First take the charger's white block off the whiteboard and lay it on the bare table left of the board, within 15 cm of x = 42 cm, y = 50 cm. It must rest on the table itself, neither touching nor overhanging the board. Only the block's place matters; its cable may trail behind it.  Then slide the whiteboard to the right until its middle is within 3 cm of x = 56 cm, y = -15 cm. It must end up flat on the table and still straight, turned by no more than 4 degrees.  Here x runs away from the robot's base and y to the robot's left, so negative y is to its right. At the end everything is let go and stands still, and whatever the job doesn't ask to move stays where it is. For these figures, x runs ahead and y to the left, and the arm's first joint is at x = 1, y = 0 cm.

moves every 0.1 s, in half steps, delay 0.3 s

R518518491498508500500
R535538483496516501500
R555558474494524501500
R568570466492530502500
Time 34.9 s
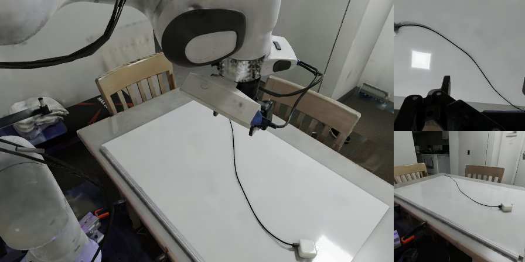C542 R520602368505597523421490560088e406526310

R575576463492532502500
R557554471494524501500
R557552471494524501500
R561550472494528501500
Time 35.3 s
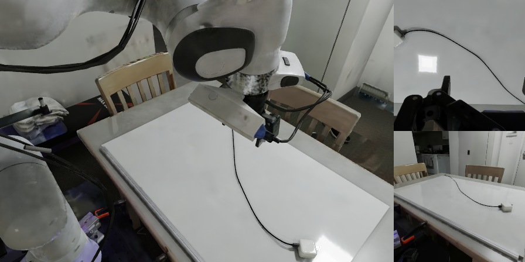C542 R527611364506598520429490569088e410525314

R570554468494530501500
R560542475494524501500
R564546476494524501500
R568548477494528501500
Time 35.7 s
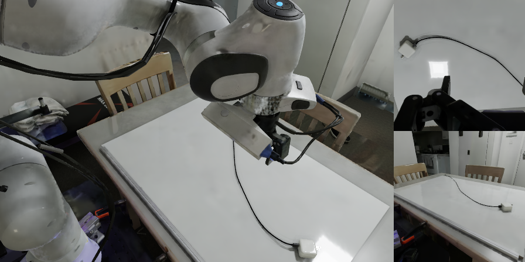C542 R534620360507598516438492578088e417524319

R576556473497532503500
R563542478497524503500
R566546475497524503500
R570550476497528503500
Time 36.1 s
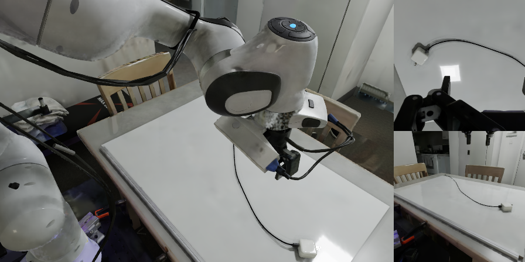C542 R541627357508599512447494585088e425524324

R578558472497532503500
R563544478497524503500
R566548477497524503500
R570552476497528503500
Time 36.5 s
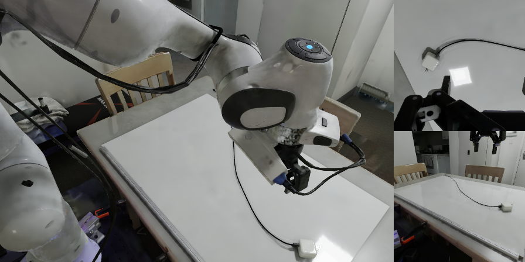C542 R548635353507599510458494591088e433525330

R580558472497532503500
R566546475496524501500
R568552475497524503500
R568556477497526503500
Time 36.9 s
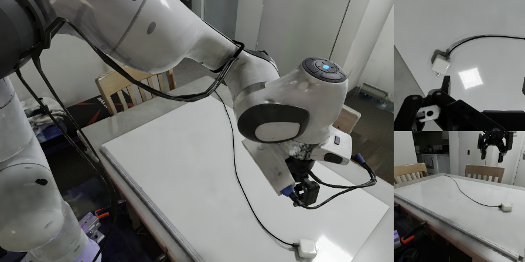C542 R555643350506600507469495595088e443528335

R574562473497530503500
R563548478497524503500
R563556478497526503500
R563562480497528503500
